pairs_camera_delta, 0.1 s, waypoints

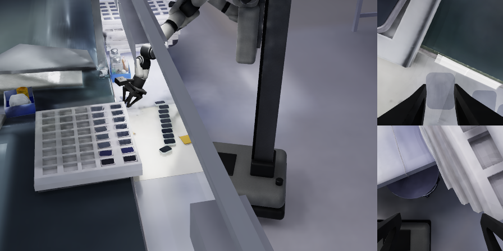R -54 -551 2626, -49 67 56, 20 -54 82, 89. L -273 -98 2090, -48 84 24, -60 -51 62, 31. Base. Camera 1079, 0 -85 -53

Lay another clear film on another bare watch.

R: position x=+0 y=+0 z=+0 rotation rx=+0.6 ry=-0.3 rz=+0.1 | L: position x=+54 y=+14 z=-39 rotation rx=-1.0 ry=+6.0 rz=+0.5 grip=-2 | base forward=+0 left=+0 turn_left=+0.0
